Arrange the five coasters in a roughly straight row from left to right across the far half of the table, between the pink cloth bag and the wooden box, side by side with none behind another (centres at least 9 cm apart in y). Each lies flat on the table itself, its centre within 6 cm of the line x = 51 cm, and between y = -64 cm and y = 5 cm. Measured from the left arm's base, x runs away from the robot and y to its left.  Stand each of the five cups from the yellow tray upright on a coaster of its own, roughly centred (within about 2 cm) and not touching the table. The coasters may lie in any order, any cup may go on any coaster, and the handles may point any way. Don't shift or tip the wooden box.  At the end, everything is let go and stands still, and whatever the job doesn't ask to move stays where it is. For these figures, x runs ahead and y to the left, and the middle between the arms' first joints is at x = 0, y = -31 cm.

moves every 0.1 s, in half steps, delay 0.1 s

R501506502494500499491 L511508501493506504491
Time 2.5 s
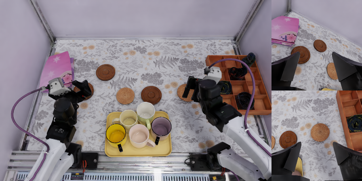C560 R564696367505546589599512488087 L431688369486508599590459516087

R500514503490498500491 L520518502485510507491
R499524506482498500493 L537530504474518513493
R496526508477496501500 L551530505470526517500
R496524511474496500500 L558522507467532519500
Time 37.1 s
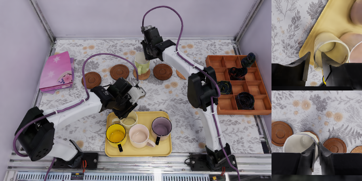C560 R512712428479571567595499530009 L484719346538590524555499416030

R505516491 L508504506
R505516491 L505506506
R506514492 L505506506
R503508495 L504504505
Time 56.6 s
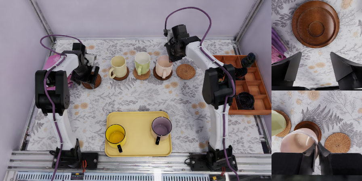C560 R542718424480583551593500537006 L430731393506597522597499475078

R498508517507500502494 L498544501
R499502514507500502494 L501532514
R500500513507500502494 L504518527507498499500
R499500511506500501494 L503510526507498499500
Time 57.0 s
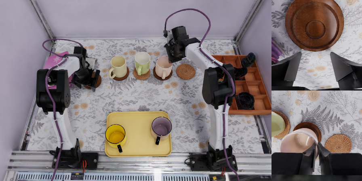C560 R542719425479583552593500537006 L430736392506598520597499475078

R500500510 L503502523507498499500
R499498508 L503496523508498501500
R499498508 L502494522508498501500
R499500506 L510496538508500501500
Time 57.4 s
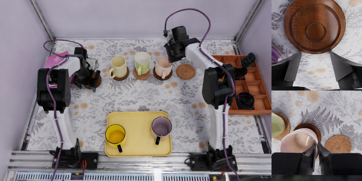C560 R542719425479582553593500537006 L430737392506598520597499475078

L519496552508500501500
L525496562507500499500
L528496560
L527496553
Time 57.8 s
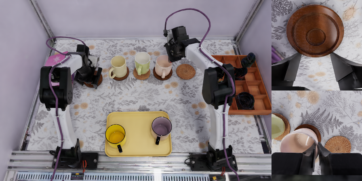C560 R542719426479581554593500537006 L433738399507597522596499473078

L525496547
L525498544
L524498542
L519498533
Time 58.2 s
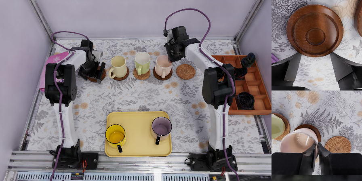C560 R542719426479581554593500537006 L436737407508597524596499473078

L515498524
L505482506
L499468496
L498466491
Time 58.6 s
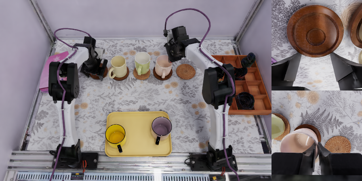C560 R542719426479581554593500537006 L439737410508597523596499473078

L495458491
L495450494
L493444498507496502500
L494438502508496501500
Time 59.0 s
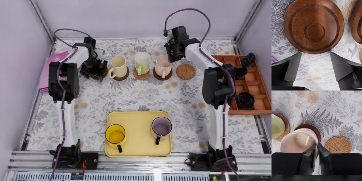C560 R542719426479581554593500537006 L438737408507598519596498473078

L494434505510496502500
L494432505511496501500
L494432505511496501500
L493434504511496501500
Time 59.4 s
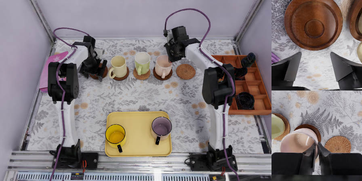C560 R542719426479581554593500537006 L438734407507598518596498473078

L495440504510496502500
L495448507510496502500
L495452507510496502500
L495454509511496501500
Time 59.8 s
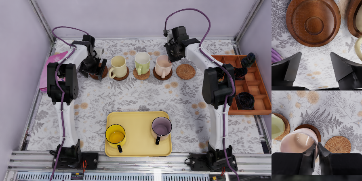C560 R542719426479581554593500537006 L438732406507598518596498474078

L495454509511496501500
L495454509511496501500
L496458508508496501500
L498472507506498501500
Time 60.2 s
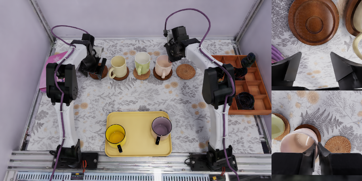C560 R542719426479581554593500537006 L438729407507598521597498474078

L498490504
L497506497
L498510494
L497510497
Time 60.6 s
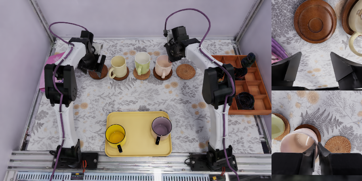C560 R542719426479581554593500537006 L438725408507597524597499475078

L499510498
L499510498
L499510498
L499510498
L499510498
L499510498
L499508498
R500500500500500500524 L499508498500500500460
R500500500500500500524 L499508498500500500460
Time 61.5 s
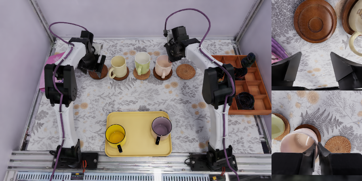C560 R542719426479581554593500537007 L438725408507597523597499475073

R500500500500500500521 L499508498500500500462
L500508500500500500489
L500506500500500500493
L501504502
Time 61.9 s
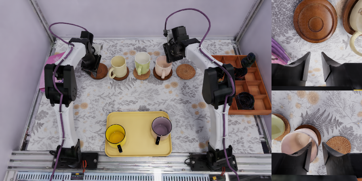C560 R542719426479581555593500537029 L438726407507597523597499475029

L501504502
hold
R502472499 L504490492
R502444499 L506478485
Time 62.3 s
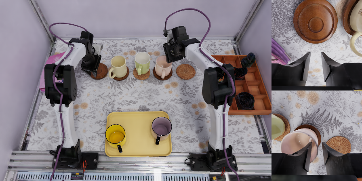C560 R542719426479581555593500537029 L438726408507597523597499475029

R502416499 L515472467502504499500
R502398496 L522462454503508497500
R503412487 L525454449507512496500
R503438466490498498500 L534442447515516496500
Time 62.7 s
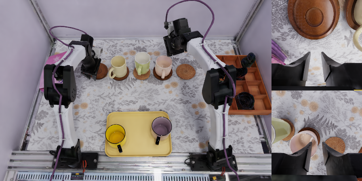C560 R541706429478578558593499537029 L438728402506598519597499475029

R504462451486496496500 L543440442519520495500
R503486446483496495500 L543450445516520495500
R496486426486490496500 L545454445515522493500
R489482411493486498500 L547458446516522492500
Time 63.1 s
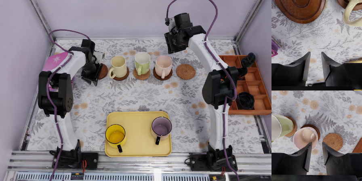C560 R542702426479581555593500537029 L441723391508597522595499470029

R489480404496484498500 L543464445514520491500
R479472404502482499500 L544462443514522491500
R465472413507480502500 L544460449515522490500
R460486406504478502500 L544464443514522491500
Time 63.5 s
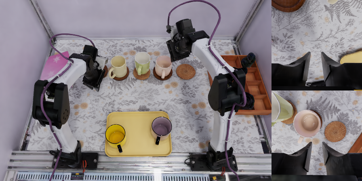C560 R544702412479585549592499540029 L446721381510596524593499463029

R467488431503482503500 L537470460512518493500
R470488434504482502500 L537470460511518491500
R470490429504482502500 L537472457511518491500
R470500406500480500500 L539472440511520491500
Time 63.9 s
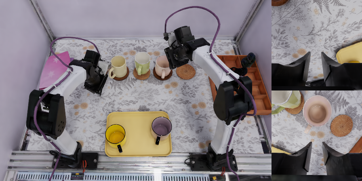C560 R541702401477585547589499546029 L449718374513595527590500457029

R471492426501482502500 L536472455509516492500
R472488430503482503500 L536470455511516491500
R475494425501482502500 L536474453508516491500
R476506404498480501500 L539478434506518492500
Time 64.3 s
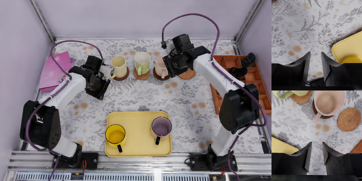C560 R539703390475586545586498551029 L453716366516594529587500451029

R475500422498482501500 L534476449506514492500
R475496425501482502500 L532476448505512491500
R477500424500482500500 L529480440502510493500
R476512401496480498500 L533484427502512493500
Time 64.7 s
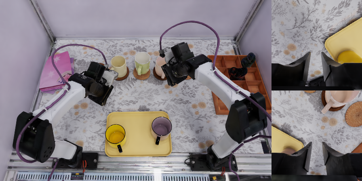C560 R537703379472586543582498557029 L457714359521592532583500445029

R480506421497484500500 L529482440501510494500
R484504423497486500500 L522482441502508496500
R487508418496488498500 L520484440500508497500
R486516398492484496500 L522488425502510499500
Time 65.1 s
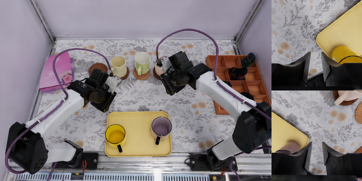C560 R535704368469586540577498563029 L462712351525591533580499440029

R487512418495488497500 L518488439502508499500
R493512418495490497500 L514486445502506499500
R497516420492492496500 L512488449502504499500
R497520414491492495500 L511490444500506500500
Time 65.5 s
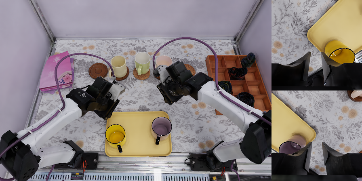C560 R532705357465586537572499569029 L466710342529590532576499434029

R498516422492492494500 L511490447502506499500
R503514441492496494500 L504492463
R508516447494498492500 L500496472501500502500
R511518453492500491500 L500496474
